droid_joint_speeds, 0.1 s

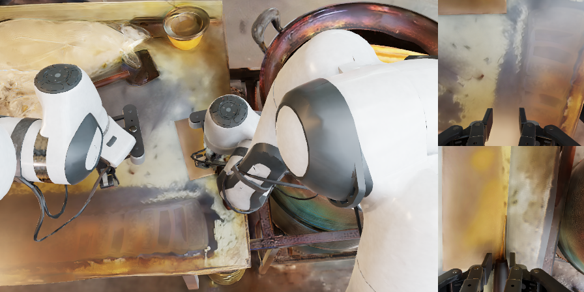R joints 11 27 9 -140 -44 174 45, 443 -18 22, 16 6 -99, 31 -95 0, 27. L joints 5 -15 -11 -165 -4 150 70, 345 219 149, -1 0 -100, -95 -31 1, 38. Camera -3 -42 970, 47 3 -88, 6 -100 0

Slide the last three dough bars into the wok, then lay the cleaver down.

[0.06, 0.00, -0.06, 0.00, -0.04, 0.03, 0.05, 0.58, 0.00, 0.00, 0.00, 0.00, 0.00, 0.00, 0.00, 0.58]
